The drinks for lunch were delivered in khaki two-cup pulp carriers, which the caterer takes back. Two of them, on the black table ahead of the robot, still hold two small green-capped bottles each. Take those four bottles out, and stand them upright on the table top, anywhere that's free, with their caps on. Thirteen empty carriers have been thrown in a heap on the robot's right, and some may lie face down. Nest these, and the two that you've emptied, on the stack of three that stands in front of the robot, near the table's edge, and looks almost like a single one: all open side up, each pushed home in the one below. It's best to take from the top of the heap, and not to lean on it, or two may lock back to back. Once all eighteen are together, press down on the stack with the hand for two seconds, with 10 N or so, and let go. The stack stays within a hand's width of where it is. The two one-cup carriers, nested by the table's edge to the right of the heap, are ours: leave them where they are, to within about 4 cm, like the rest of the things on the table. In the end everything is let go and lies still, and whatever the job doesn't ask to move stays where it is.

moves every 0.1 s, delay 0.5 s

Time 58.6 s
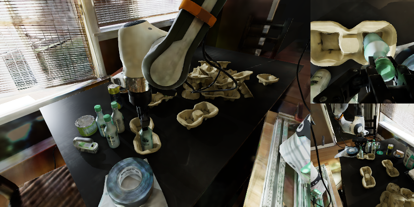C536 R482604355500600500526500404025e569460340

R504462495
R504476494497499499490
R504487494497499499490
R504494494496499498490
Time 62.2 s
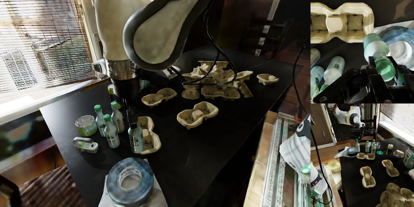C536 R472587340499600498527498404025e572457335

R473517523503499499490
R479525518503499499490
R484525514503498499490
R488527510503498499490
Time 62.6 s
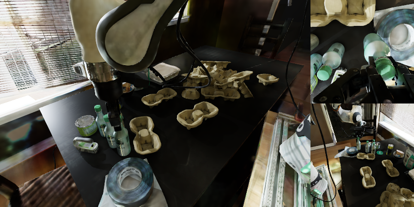C536 R460588342499600497526498403025e564462337

R492525507503498500490
R494522505503498500490
R494516504504498501490
R494513504504498502490
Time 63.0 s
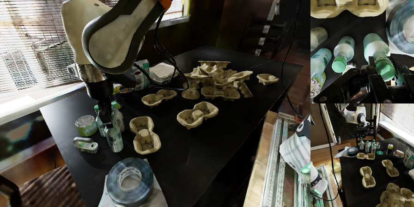C536 R454592347500600497525497403025e558468340

R495511504504498502490
R496510504504498502490
R496510504504499502490
R496511504504499502490
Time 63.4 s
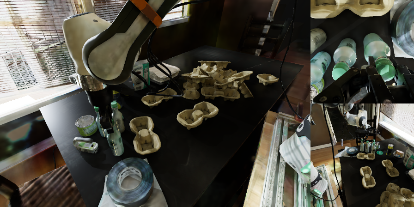C536 R453600348502600496525496403025e554472342

R497511504504499502490
R497509503504499502490
R496506503504499502490
R496504503504499502490
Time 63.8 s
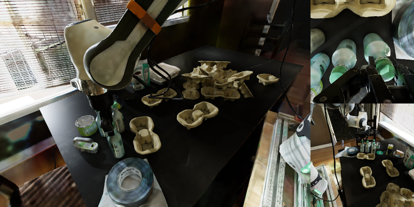C536 R453602348502600496525496403025e553474342

R496502504504499502537
R496501504504499503537
R496501504504499503536
R498502503503499502527
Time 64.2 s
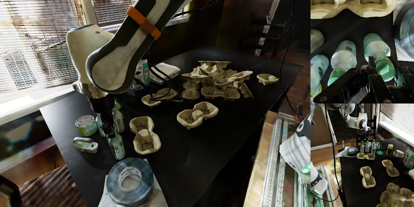C536 R454605348502600496525496403025e552475343

R501502501502500500517
R503503500501500500508
R503502500
R503502500
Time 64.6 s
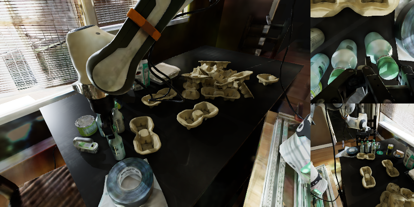C536 R452605348501600498526498404044e552475342

R503502500
R503502500
R503501500
R502501500
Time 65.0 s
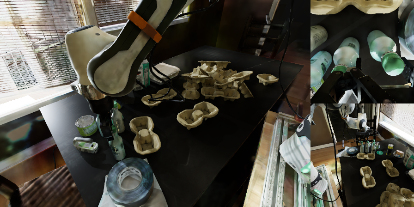C536 R452605349500600500527500404062e552475342

hold
hold
hold
hold
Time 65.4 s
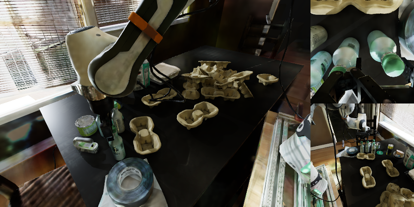C536 R452605349500600500527500404062e552475342

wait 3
R500489500
R500479500
R501461500
R502445500
R507433503499504498515
R511428506499509498515
R518429517498513498511
R524433526497516498500
